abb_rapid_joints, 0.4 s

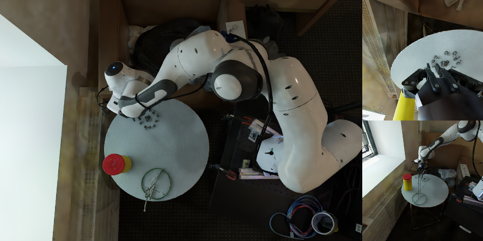R joints -37 66 37 -89 -23 131 -117, 625 0 -56, -16 33 -93, -88 -47 -1, 25. Camera 370 111 1011, 4 -15 -99, -96 -29 0
MoveAbsJ [-37.2,65.7,36.8,-89.3,-23.2,131.3,-116.9], vmax, fine, tool0;
g_MoveTo 24.7;

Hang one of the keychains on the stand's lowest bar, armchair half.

MoveAbsJ [-44.9,53.7,37.4,-103.6,-23.7,136.4,-110.7], vmax, fine, tool0;
g_MoveTo 31.9;
